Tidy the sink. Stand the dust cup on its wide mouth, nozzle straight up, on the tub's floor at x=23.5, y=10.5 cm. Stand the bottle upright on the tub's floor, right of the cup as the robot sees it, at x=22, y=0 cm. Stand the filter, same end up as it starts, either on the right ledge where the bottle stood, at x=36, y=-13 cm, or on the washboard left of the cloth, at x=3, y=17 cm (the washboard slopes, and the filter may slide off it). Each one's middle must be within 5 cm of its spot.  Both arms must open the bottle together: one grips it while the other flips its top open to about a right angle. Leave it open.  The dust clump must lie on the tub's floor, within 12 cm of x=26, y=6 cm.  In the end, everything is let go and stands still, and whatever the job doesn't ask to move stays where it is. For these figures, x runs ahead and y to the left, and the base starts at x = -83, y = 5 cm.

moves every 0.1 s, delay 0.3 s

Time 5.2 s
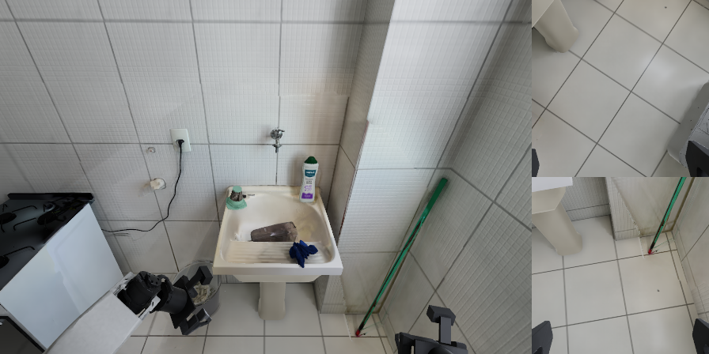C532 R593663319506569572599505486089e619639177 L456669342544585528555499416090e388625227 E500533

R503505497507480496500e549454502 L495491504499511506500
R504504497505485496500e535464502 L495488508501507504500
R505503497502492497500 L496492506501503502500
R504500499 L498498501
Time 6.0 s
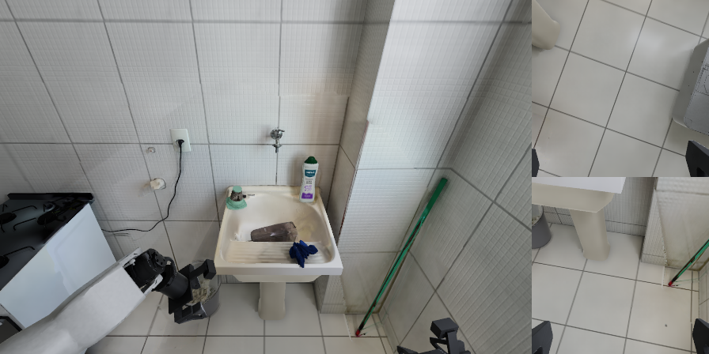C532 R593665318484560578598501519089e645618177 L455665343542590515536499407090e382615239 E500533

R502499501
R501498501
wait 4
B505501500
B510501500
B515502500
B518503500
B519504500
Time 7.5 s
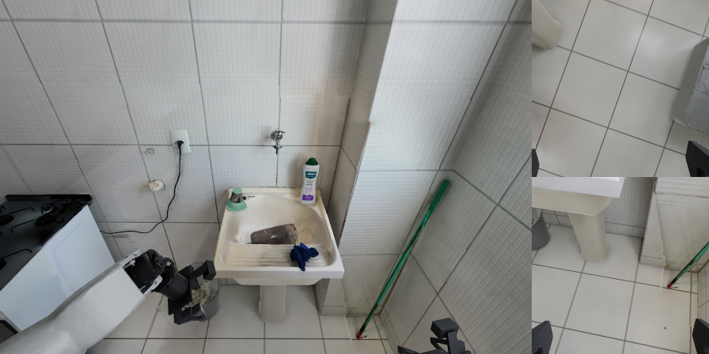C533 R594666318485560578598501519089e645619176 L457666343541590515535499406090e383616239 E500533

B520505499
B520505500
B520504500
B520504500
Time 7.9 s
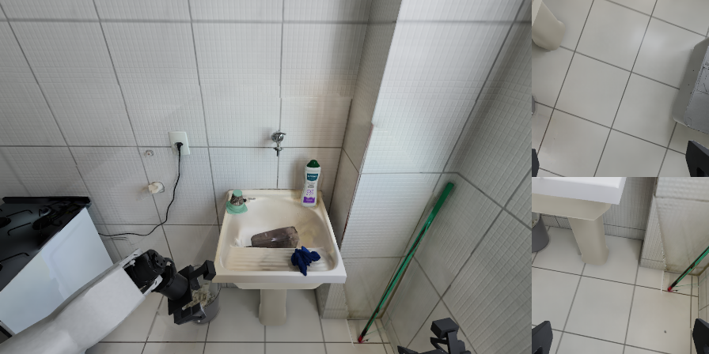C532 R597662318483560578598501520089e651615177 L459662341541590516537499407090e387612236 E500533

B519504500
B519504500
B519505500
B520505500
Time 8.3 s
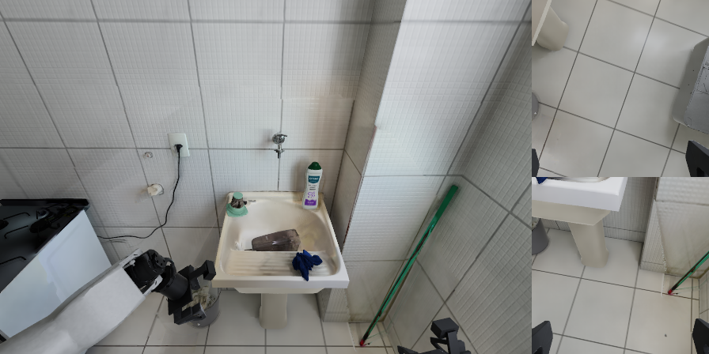C532 R592665320484560578598501520089e644618179 L454665345541590515536499407090e381615240 E500533

B520505500
B520504500
B520504500
B520504500
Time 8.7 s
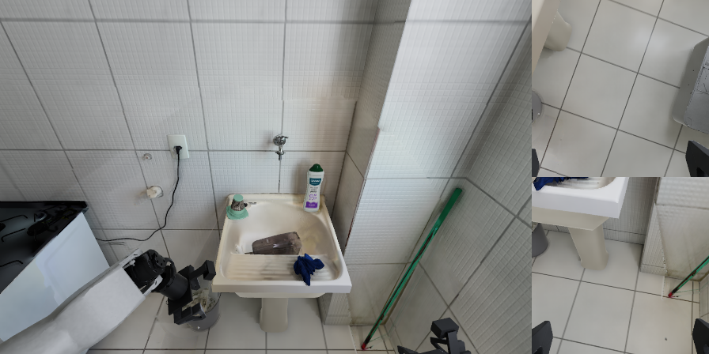C533 R596668316485560578598501518089e647621175 L459668343541590515535499406090e385618239 E500533

B520504499
B520504499
B520504500
B520505500
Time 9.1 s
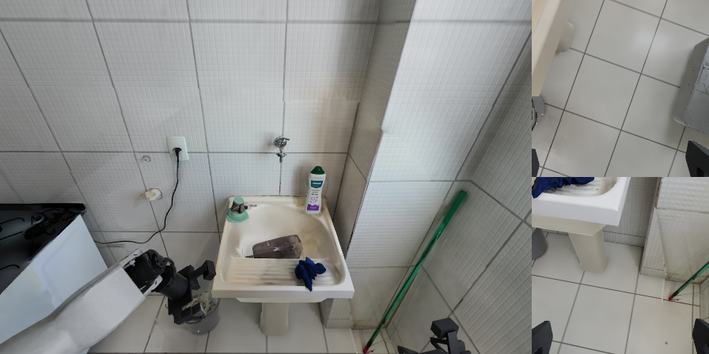C532 R592664322484560578598501519089e644617181 L454664347541590515536499407090e381614243 E500533

B520505500
B520505500
B519504500
B519504500
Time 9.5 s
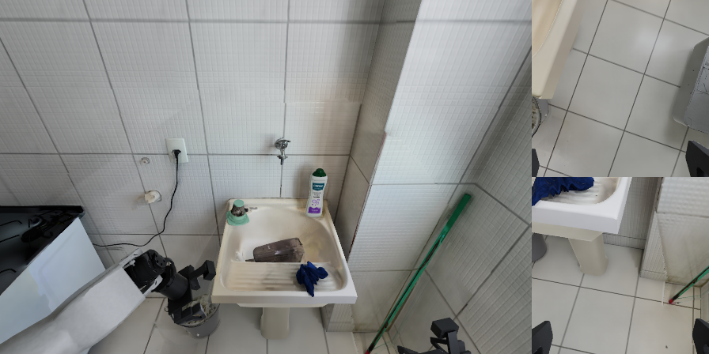C532 R595667322484560578598501519089e647620181 L457667347541590515536499407090e384617243 E500533

B519504500
B520504500
B520505500
B520505500
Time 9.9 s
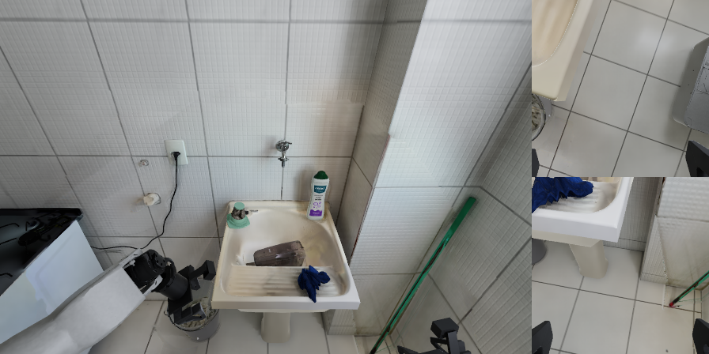C532 R594665318484560578598501519089e646618177 L456665343541590515536499407090e383615239 E500533

B520505500
B520504500
B520504500
B520504500
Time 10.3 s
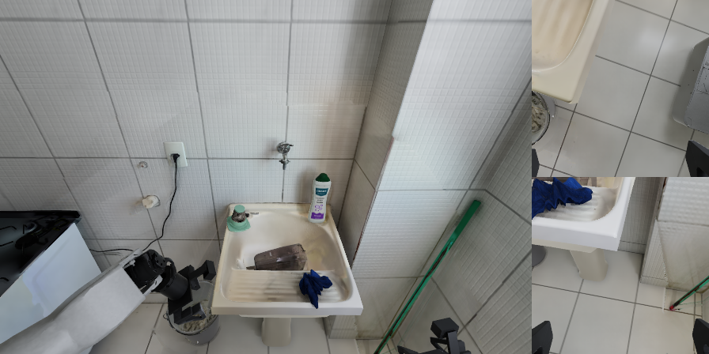C533 R592667320485560578598501518089e642620178 L454667345541590515535499406090e380616242 E500533

B520504500
B520504500
B520504500
B519505499
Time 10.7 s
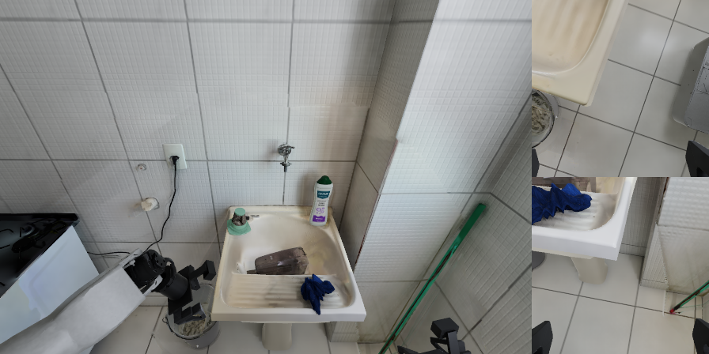C532 R594665318485560578598501518089e644618177 L456665344541590515535499406090e382615241 E500533

B519505500
B519505500
B520504500
B520504500
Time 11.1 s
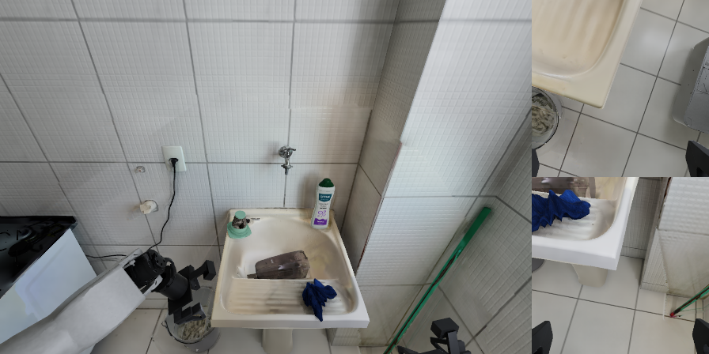C532 R594664319484560578598501519089e645617178 L456664344541590515535499406090e382614241 E500533

B520504500
B520504500
B520505500
B520505499
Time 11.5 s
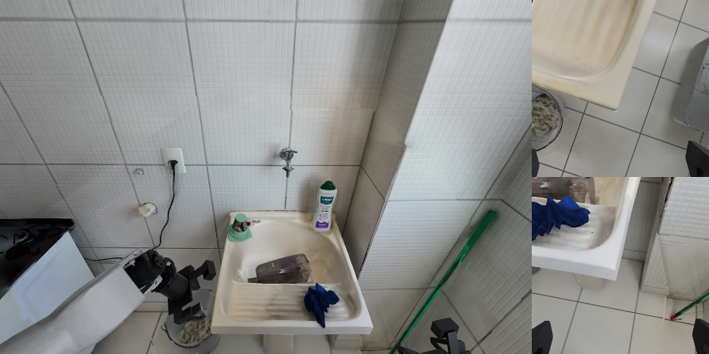C532 R595666319484560578598501519089e646620178 L457667344541590515536499407090e383616240 E500533

B520505500
B520504500
B520504499
B520504499
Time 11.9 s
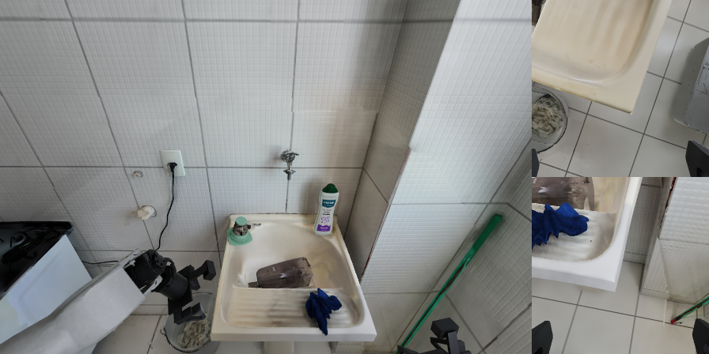C532 R591665318485560578598501518089e641618177 L453665345541590515535499406090e379615242 E500533

B519504500
B519504500
B519504500
B520505500
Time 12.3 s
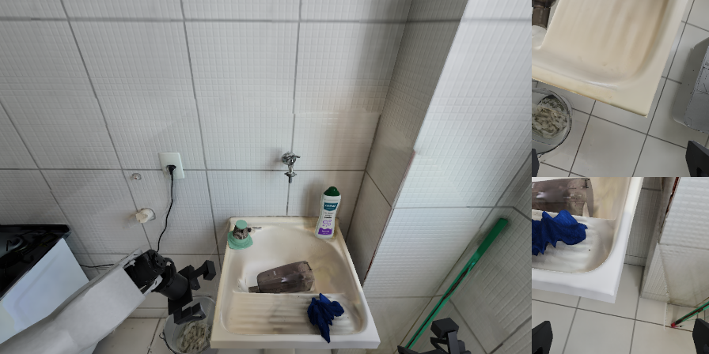C532 R593663319486560578598501517089e642616177 L456663347542590514534499406090e381613244 E500533

B520505500
B520505500
B520504500
B520504500
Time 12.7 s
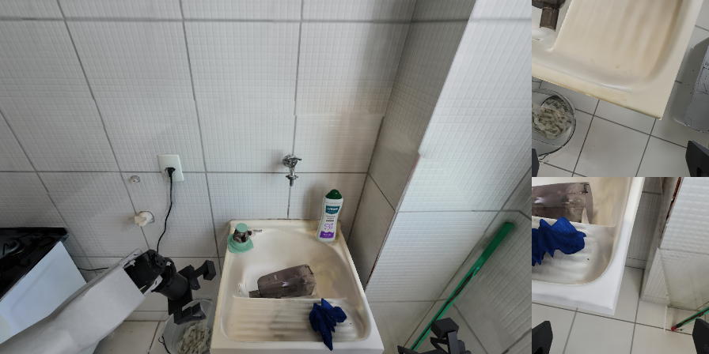C532 R592662323484560578598501520089e645615183 L454662347541590515536499407090e381612243 E500533

B520504500
B520504500
B520505500
B520505500
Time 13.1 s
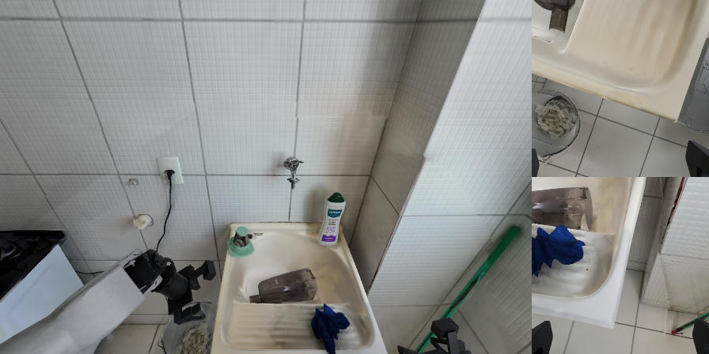C532 R593666317484560578598501519089e644619176 L455666342541590515535499407090e382616238 E500533

B520505499
B520504499
B519504500
B519504500
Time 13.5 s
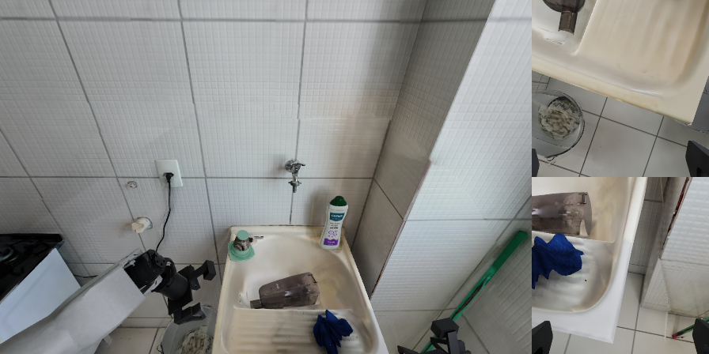C532 R591666323485560578598501519089e642619181 L454666348541590515535499406090e380616245 E500533

B519504500
B520504500
B520504500
B520505500
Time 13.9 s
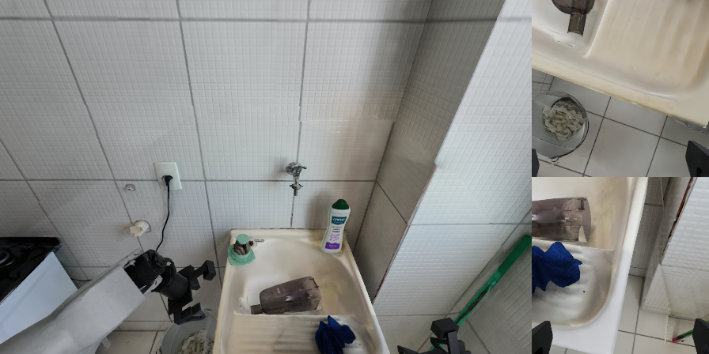C533 R593664318485560578598501518089e643617176 L455664344541590515535499406090e381614241 E500533

B520505500
B520505499
B520504500
B520504500
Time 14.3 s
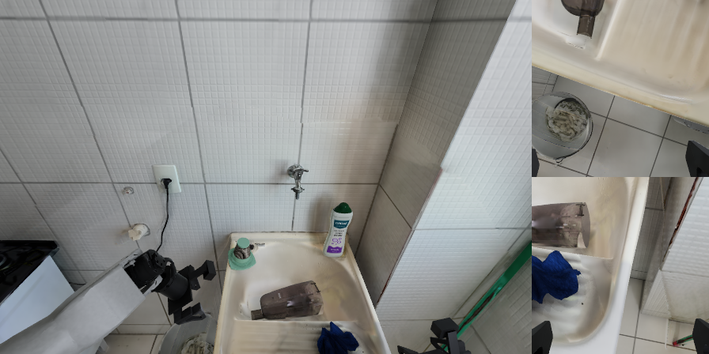C532 R593665321484560578598501520089e645618180 L455665345541590515536499407090e382615241 E500533

B520504500
B520504500
B520505500
B519505500
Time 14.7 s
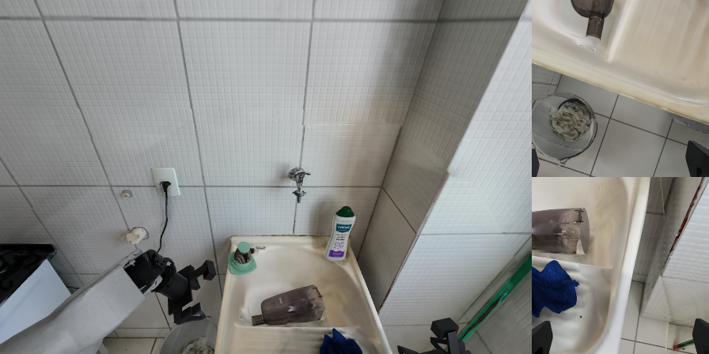C533 R593665320484560578598501519089e645618179 L456665345541590515536499407090e382615240 E500533

B519505500
B519504500
B520504500
B520504499
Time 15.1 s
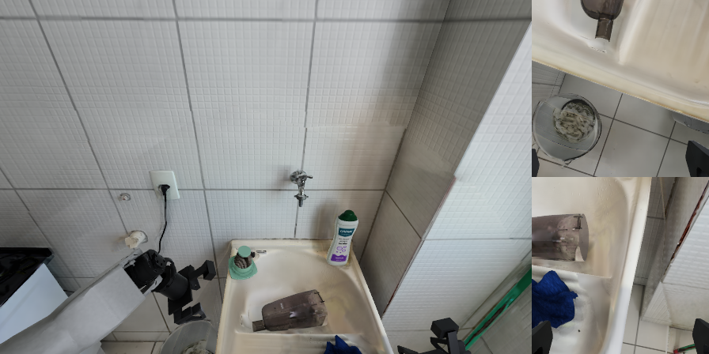C532 R593665318484560578598501519089e645618177 L455665343541590515536499407090e382615239 E500533

B520504499
B520505500
B520505500
B520505500
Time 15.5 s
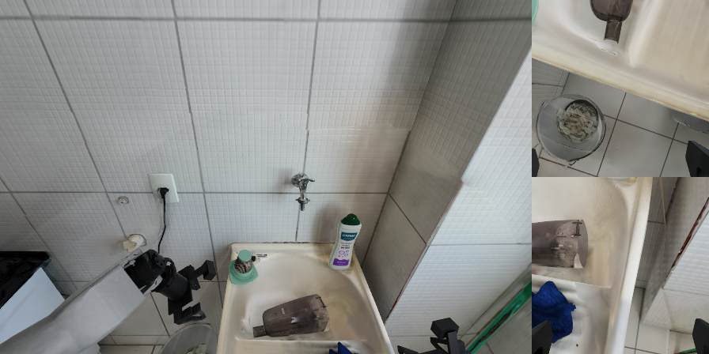C532 R593666320485560578598501519089e644620179 L455666346541590515535499406090e382616242 E500533

B520504500
B520504500
B520504500
B515503500
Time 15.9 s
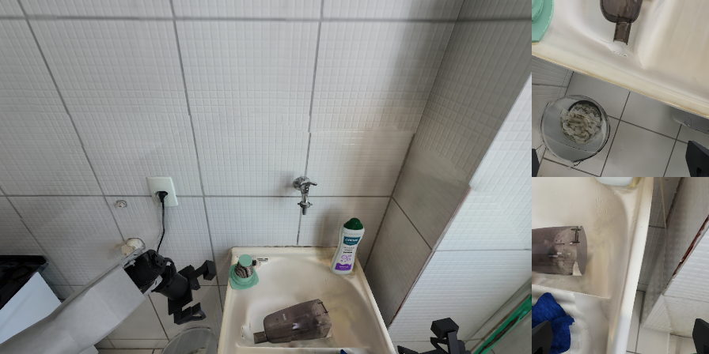C531 R594664321485560578598501519089e645617180 L457664347541590515535499406090e383614243 E500533

B510503499
B505502500
hold
hold
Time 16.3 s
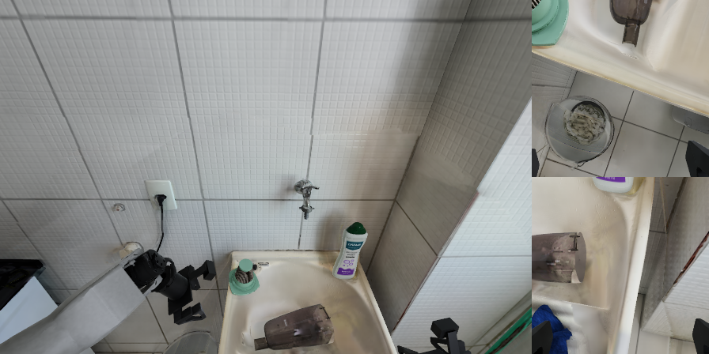C533 R592665319484560578598501519089e643618177 L454665344541590515535499406090e381615240 E500533

hold
E477605
E477605
E487563
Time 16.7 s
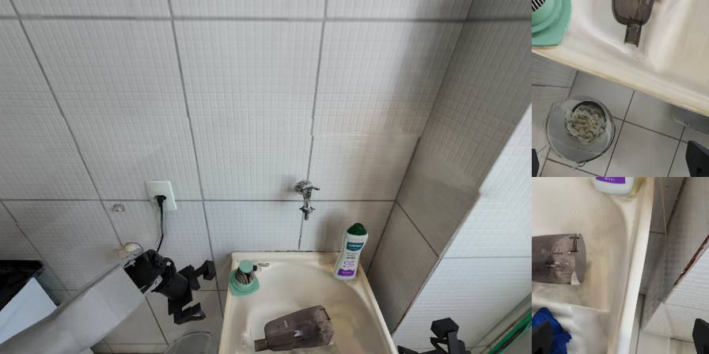C533 R592665318484560578598501519089e643618177 L454665344541590515535499406090e381615240 E500533

E500512
hold
hold
L506502501
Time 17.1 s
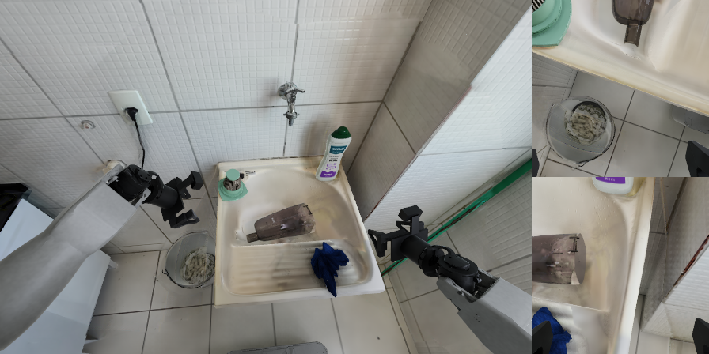C554 R585661322478560577596501527089e648614185 L446661336540590518543499410090e381611227 E495555

L511505502500501500500
L523512503499503500500
L533515505498503500500
L532511505498503500500
L532509505499503499500
L532511507499503500500
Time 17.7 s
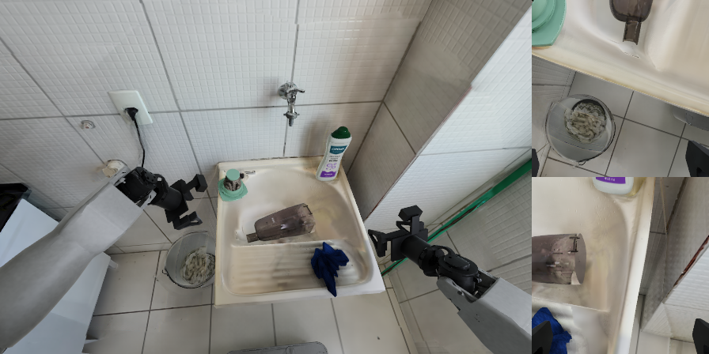C554 R585661322478560577596501527089e648614185 L449666336538591517541499409090e383613228 E495555

L534515507498502501500
L525508505
L528507504499502499500
L529511505499503500500
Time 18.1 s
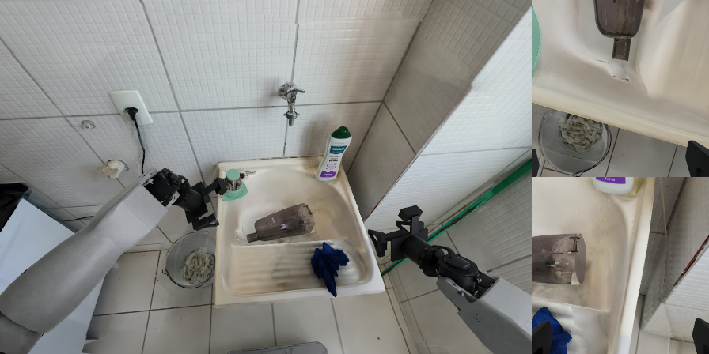C554 R585661322478560577596501527089e648614185 L459671338539591513537498407090e389617234 E495555

L533514507498503501500
L525508504
L529508504499503499500
L529512505499503500500
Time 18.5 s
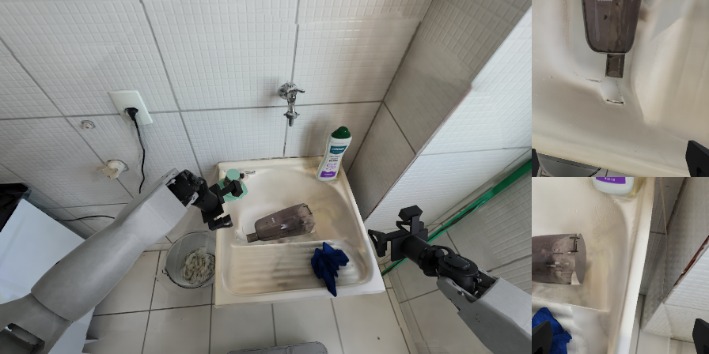C554 R585661322478560577596501527089e648614185 L469676339538592511535496406090e395621239 E495555

L533516507499503500500
L532520507498503500500
L532524508499503499500
L525522509e529512509
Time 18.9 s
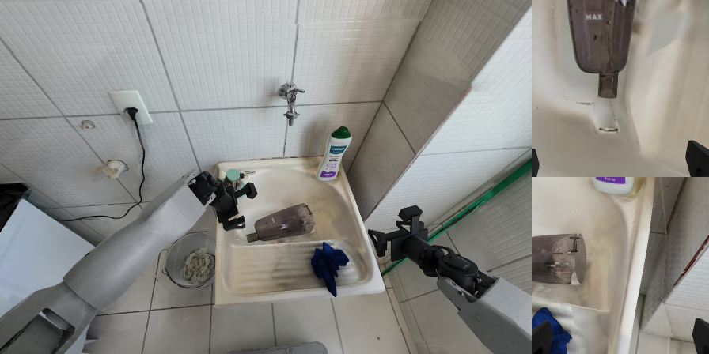C554 R585661322478560577596501527089e648614185 L480683341537593507532494405090e403625245 E495555

L515526510
L510531509499500500500
L507535508
L506522504
